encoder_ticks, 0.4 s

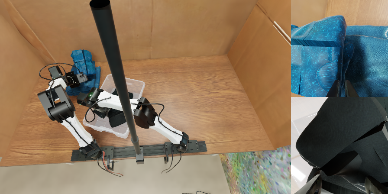R joints 68 140 138 -85 17 18, 230 181 121, 28 -6 -96, 73 -64 25, 50. L joints 26 113 80 -15 36 97, 492 382 132, 73 -30 -61, -68 -22 -70, 8. Camera -189 -31 926, 52 -3 -85, -7 -100 -1
2824,3639,3616,1082,2237,2252,50,2347,3334,2954,1872,2460,3151,8

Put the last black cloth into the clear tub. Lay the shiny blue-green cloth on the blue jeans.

2818,3663,3618,1072,2218,2252,50,2348,3320,2900,1872,2458,3155,0
